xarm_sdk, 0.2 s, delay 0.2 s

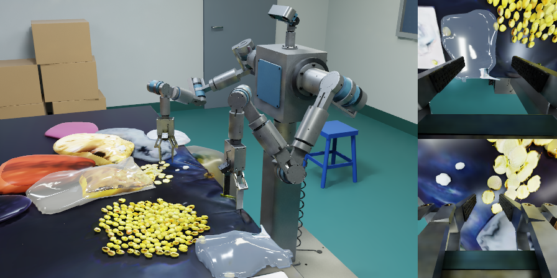R 457 -332 32, 1 0 -100, 94 -35 1, 50. L 417 403 160, 2 -1 -100, 3 -100 1, 93. Camera 940 1617 870, -32 -88 -34, -94 34 0
right.set_servo_cartesian([457.1, -331.6, 31.6, 179.6, -0.4, 69.5])
right.set_gripper_position(458)
left.set_servo_cartesian([417.4, 402.7, 160.0, 179.3, -1.3, 1.5])
left.set_gripper_position(848)

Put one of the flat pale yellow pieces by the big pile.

right.set_servo_cartesian([456.6, -331.8, 15.8, 179.4, -0.2, 69.6])
right.set_gripper_position(448)
left.set_servo_cartesian([415.5, 406.0, 158.9, 179.4, -1.2, 1.5])
